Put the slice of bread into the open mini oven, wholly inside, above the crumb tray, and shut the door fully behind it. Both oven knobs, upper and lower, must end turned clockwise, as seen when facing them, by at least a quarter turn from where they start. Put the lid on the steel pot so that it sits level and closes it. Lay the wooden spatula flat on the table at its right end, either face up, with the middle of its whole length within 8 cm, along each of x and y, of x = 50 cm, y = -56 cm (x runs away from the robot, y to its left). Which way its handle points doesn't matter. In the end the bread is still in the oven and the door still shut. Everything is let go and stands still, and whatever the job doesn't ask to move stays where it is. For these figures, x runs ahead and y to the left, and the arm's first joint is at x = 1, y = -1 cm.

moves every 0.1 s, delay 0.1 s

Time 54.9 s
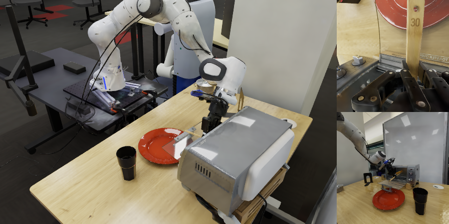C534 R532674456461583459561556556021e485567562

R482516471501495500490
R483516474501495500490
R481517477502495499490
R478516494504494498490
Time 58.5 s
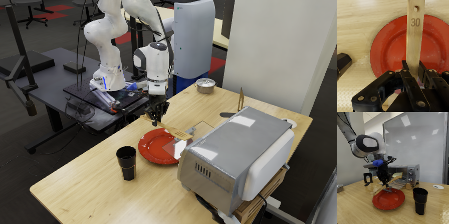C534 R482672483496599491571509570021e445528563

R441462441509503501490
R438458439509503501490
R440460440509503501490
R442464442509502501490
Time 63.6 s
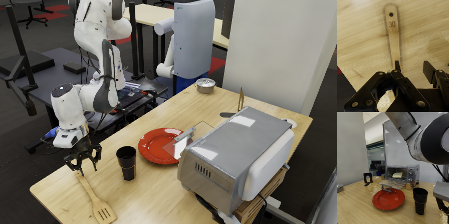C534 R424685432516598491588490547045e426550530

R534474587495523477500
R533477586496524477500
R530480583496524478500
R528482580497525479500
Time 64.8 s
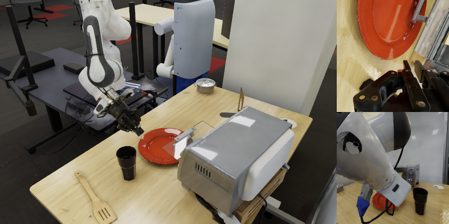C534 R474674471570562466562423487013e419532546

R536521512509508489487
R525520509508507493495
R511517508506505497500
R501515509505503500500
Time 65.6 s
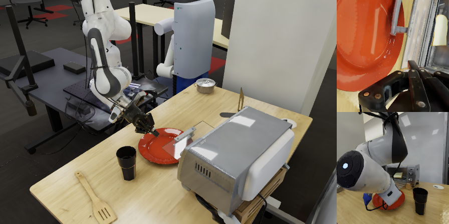C534 R486677471576554464549416478000e420537540

R492511513503501504500
R493509512503501504500
R495506508502500503500
R497502504
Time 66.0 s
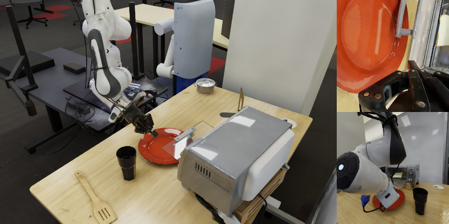C534 R485680474575557465551418475000e421538540

R498499501
R499498500
R499497500
R500497500
R500497500
R500497500
R500498500
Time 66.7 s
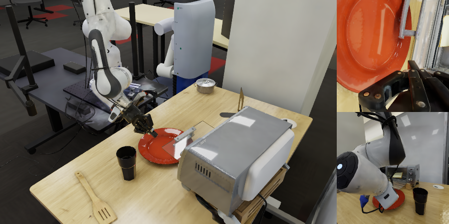C534 R484680474574558465552418475000e421537540

hold
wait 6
R503506499
R506511498
R512523495
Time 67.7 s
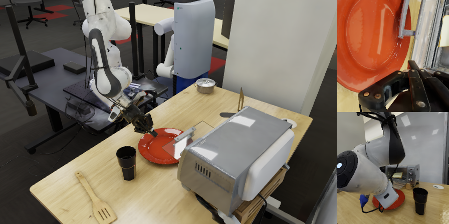C534 R485680474574558465552418475000e422538540

R517534492
R521539486
R523542481
R522536476
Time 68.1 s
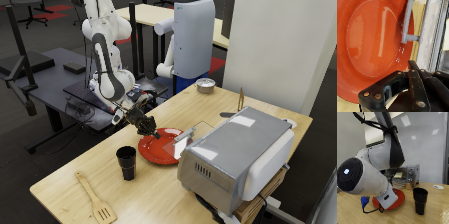C534 R489686474575558467552418474000e424542536

R521530472
R521522470497502501500
R521516469497502501500
R516507475498502501500
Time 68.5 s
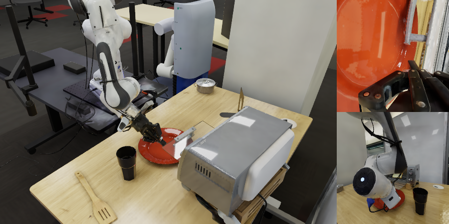C534 R495690469575557467552418475000e427547532

R511500480
R508490484
R507482485
R508470485
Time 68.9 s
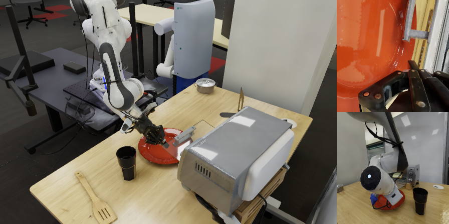C534 R497689466574558466553419475000e428547532

R510460485
R514451484497503496500
R517447484496505494500
R521447483495507491500
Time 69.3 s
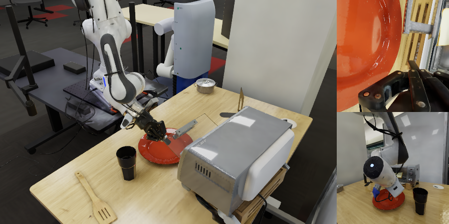C534 R500678461574556463550417475000e429543536

R523449481494510488500
R526454478493510487500
R528458476492510487500
R528466474491509488500
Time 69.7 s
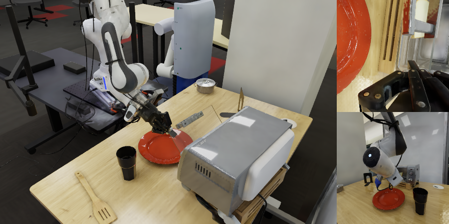C534 R507664456575547454539412474000e430538541

R528472471491508489500
R528478469491508490500
R527483467491508491500
R522490466491508492500
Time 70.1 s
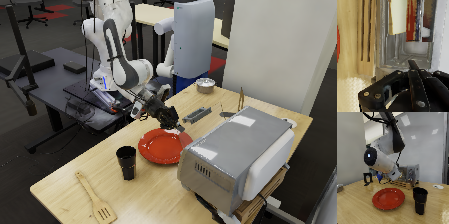C534 R514655451576536446528407477000e432538542

R518497464491508493500
R505507463492508494514
R494514462492508494513
R481520461493508495524
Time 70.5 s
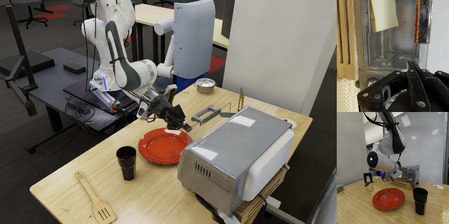C534 R518651444575528439520404481012e433540540

R472524461493509495515
R470524463493508496524
R471522466493508497515
R477519472494506498511
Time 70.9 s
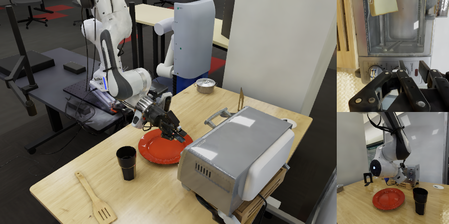C534 R510656437572522434515402484038e432544536

R483516476495505498500
R490512481496504499500
R494509485496503499500
R497508487496503500500
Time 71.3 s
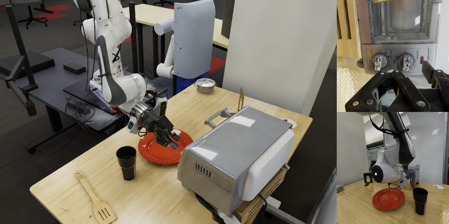C534 R507658434571520432513402484042e431546533

R497508488496503500500
R497508488496503500500e493513489
R497508488497503500500
R497508490497502500500
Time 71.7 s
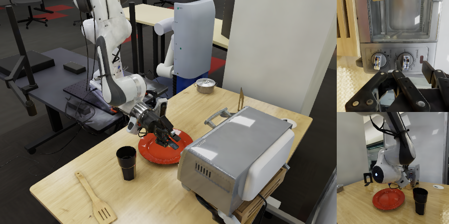C534 R507658432570519431513402486042e431547532

R498507492
R499504496
hold
R502498501
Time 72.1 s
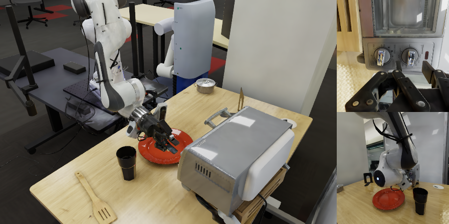C534 R506661430569518430513402488042e429550530

R502496502
R501497502
R499498502
R498499502
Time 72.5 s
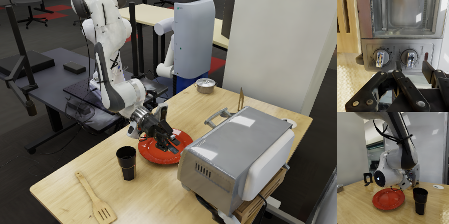C534 R506660430569517430512401488042e429550530

R498499502
R498499502
R498499502
R498499502
R498499502
R498499502
R498500503
R499501503
R499501502
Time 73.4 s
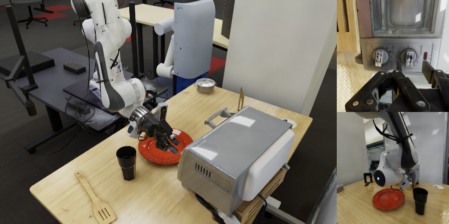C534 R506659430569517430513402488042e429550530

hold
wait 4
R505501497499500501500
R508503494497499503500
R511504491496499504500
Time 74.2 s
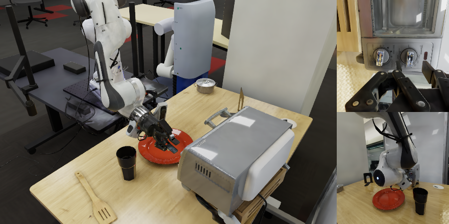C534 R506660431569518430513402488042e430549530

R513505487495499505500
R513505485495499505500
R512506484496500504500
R511508484497501503500
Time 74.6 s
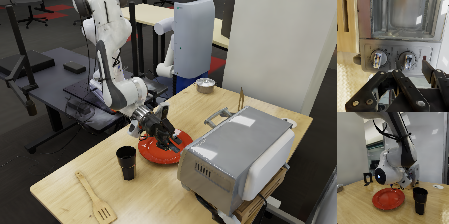C534 R509659430570518431517402492042e431549531

R510509485
R509509485
R509509485e499517488
R509509484e498517488
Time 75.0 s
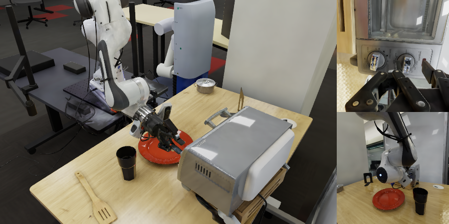C534 R510658428570518431518402492042e432550530

R509508484
R508508486
R506508487
R504508489
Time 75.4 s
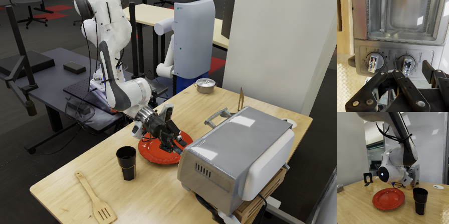C534 R512658427570519431519402493042e432551530

R503508490
R503508490
R503507490
R503507491
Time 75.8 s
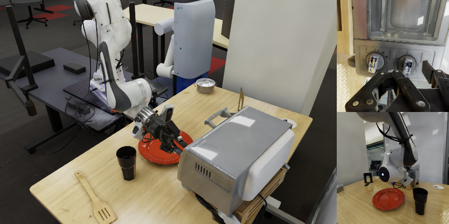C534 R512659426569519430519402493042e432553529

R502506493
R501503496
hold
hold
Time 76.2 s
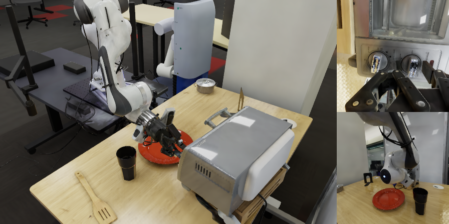C534 R513661424569518430519402493042e432555527

R500497502
R500498502
R499498502
R499498502
R499498502
R499498502
R499498502
R499498502
R499498502
R499499503
R499499503
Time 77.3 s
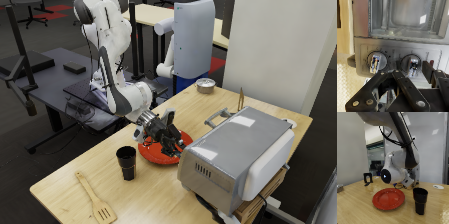C534 R513661423569518430519402494042e432555527

R499500503500499500460
R499500502500499499460
R499500502500500499462
R499500501500500499472
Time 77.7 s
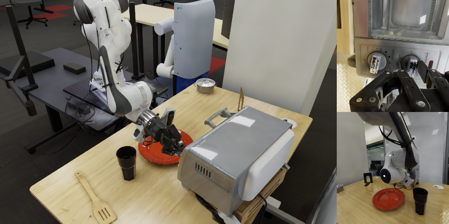C534 R513661424569518430519402493018e432555527

R499499500500500499482
R500499500500500499486
R500499500500500499486
R500499500500500499486
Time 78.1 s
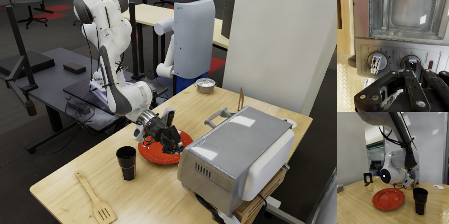C534 R513661424569518430519402493013e432555527

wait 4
R500499500506501493490
R500499500512503487490
R500499500522505477490
R499499500530507468490
R500499500536509463490
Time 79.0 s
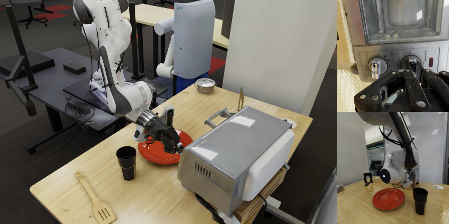C534 R513661424569518429499403475013e430555527

R500499499538509460490
R500499499540509459490
R501499498540509459490
R501500498540509459490
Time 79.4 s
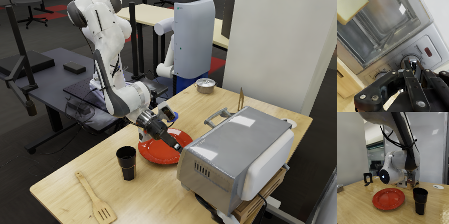C534 R512660425568518429459429443013e423557525

R501500497541509458490
R502500497541508458490e476515492
R502500496541508458490e476516492
R503500495537508462490
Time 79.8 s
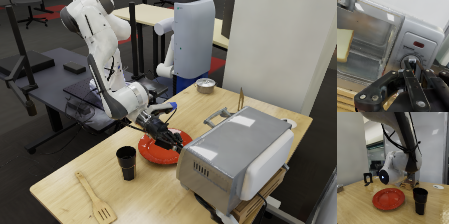C534 R512660425568517429432480429013e417560523

R503500495533507467490
R503500495526505474490
R503500495520503480490
R503500495513501487490
